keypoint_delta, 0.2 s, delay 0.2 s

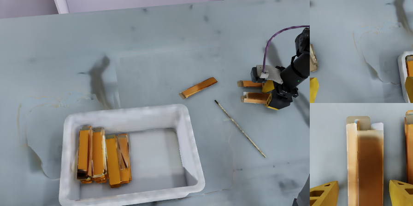R 351 690 539, -37 93 2, 8 1 100, 51. L -357 398 381, 0 88 47, 100 0 0, 93. Camera 703, 1 80 60, 100 -1 0

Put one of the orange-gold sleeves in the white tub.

R498503502503500539496499460 L500500500
